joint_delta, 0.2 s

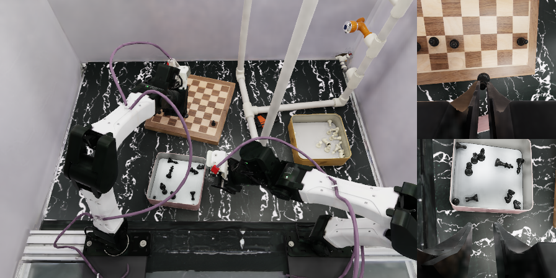R joints 59 67 39 -4 -17 -21, 153 13 158, 18 84 -50, 98 -11 17, 25. L joints -22 103 81 -30 5 -10, 407 114 134, 53 -32 -79, -29 -94 18, 8. Camera -188 22 969, 51 1 -86, 1 -100 -1

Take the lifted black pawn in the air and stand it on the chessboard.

R534471538370566569499 L484615659385442545492
